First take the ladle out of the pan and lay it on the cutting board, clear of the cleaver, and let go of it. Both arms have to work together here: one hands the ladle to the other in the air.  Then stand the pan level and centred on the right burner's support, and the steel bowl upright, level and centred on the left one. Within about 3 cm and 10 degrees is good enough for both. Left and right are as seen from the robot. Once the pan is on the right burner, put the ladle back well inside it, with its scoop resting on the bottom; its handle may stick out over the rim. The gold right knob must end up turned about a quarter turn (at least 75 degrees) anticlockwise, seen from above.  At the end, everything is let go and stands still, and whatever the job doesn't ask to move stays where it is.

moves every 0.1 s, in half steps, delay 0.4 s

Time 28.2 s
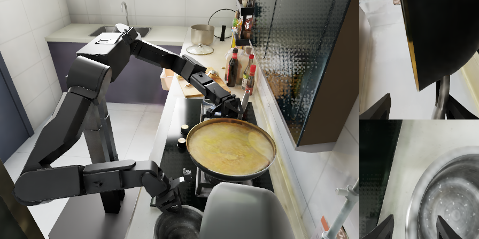C534 R505680372558579480504473404044e402636361 L567646457543511410507598516055e515625570

L502506504
L502506504
L502504502
hold
hold
hold
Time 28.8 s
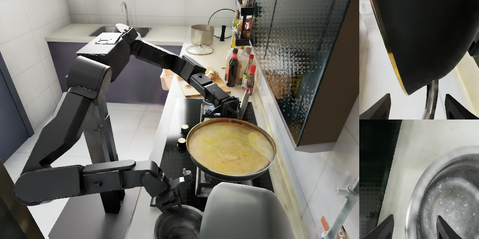C534 R505680372558579480503473404044e402636362 L566648457543513410505598517055e515626569

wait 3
R500500500500500500460
R500500500500500500460
R500500500500500500471
R500502500500500500487
R498502500500500500487
R498502500500500500487
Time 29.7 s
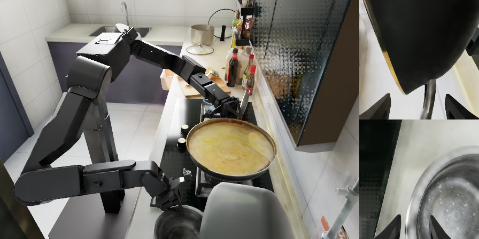C534 R505680372558579480503473404021e402636362 L567648457543513411505598517055e515626570

R498478500 L491496522498500500495
R498454502 L480492545498498500495
R504406510500494498490 L458484590490492506500
R511364518498490496490 L439470615480490511500
R519338527492484492490 L428458627469482517500
R524338547493480488490 L426450627459474524500
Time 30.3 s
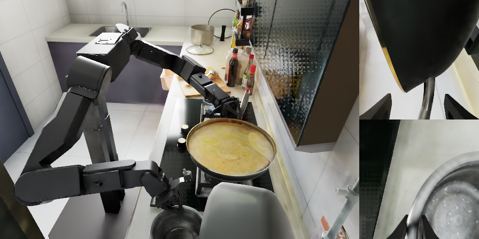C534 R504679372557580480503474403013e402635361 L566649460543513411504598517052e513626572

R523354573494474490490 L421446616451472528500
R522366587494470490490 L425448609447470532500
R523388609494462492490e590420458 L431456609447468532500
R519408619494458494490e605436467 L435464609449466532500
R514430624488456497490 L439484611451462530500
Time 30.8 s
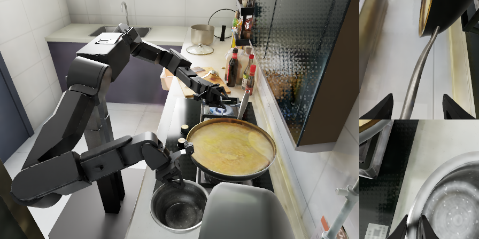C534 R506652379556582486510476403013e408627355 L555644490560501420485598490050e494627597

R520446633496456494490 L443492611451460530500
R521464645502456496490e641470510 L449514610453458532500
R512468626498462498490e635432510 L455518614455456528500
R510472626494464498490 L459532616455454530507
R508480640498462500490 L461536616459452530507
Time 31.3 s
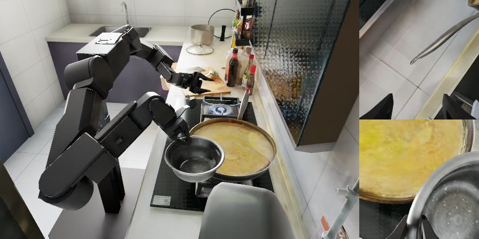C534 R511630405560580500537472412013e433616350 L542639522586492450471573438050e472626612

R507484650498466498490 L461534616461450528506
R506490640498474498490e656424589 L459530614461450526500
R502502640496480498490 L453528614463448528500
R502516636496490500490 L453518614467446525500
R510530638496480502490 L453512612467446524500e412492510
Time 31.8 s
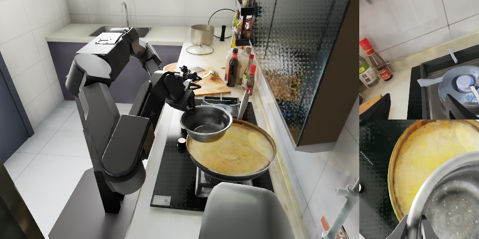C534 R517624438557580518561473426013e470606358 L533652555599511496492534406056e457624618

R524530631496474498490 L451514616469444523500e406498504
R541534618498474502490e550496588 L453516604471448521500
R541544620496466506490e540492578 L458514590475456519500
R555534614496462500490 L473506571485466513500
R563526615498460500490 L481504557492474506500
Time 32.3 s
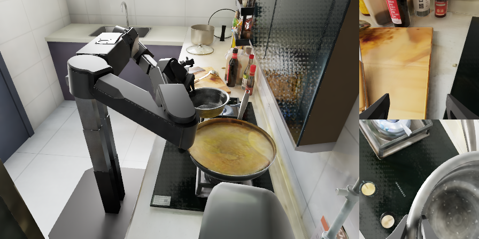C534 R519626474555579527573470438013e504594387 L519664586582545535536508407057e441621621

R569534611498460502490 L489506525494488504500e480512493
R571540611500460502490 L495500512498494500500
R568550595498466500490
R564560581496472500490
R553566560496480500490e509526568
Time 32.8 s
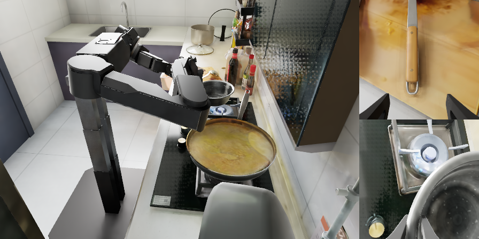C534 R527636506539581544592470474013e514594407 L511668604560564548561501421057e429620621

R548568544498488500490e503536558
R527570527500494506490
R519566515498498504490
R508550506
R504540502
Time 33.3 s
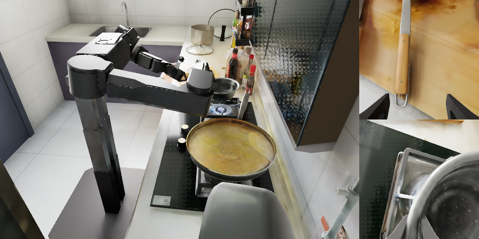C534 R538649529523581553595469506013e518596426 L510669605560564548562501422057e428621620

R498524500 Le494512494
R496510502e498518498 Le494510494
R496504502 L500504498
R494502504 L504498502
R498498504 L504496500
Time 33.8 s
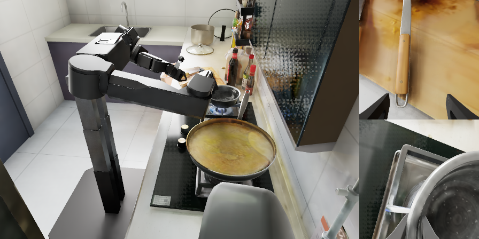C534 R542661532521582553595471509013e518601432 L510668605560564548563500422057e427622620

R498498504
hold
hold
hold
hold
